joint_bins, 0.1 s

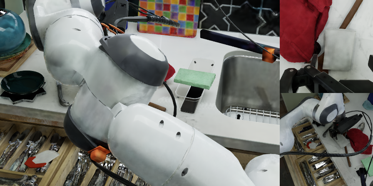R joints 18 57 -77 -78 44 102 -78, 591 -395 96, -11 -22 -97, -42 89 -16, 88. Camera -64 534 749, 42 -72 -55, -86 -50 0

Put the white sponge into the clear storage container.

129 128 128 128 128 128 129 254
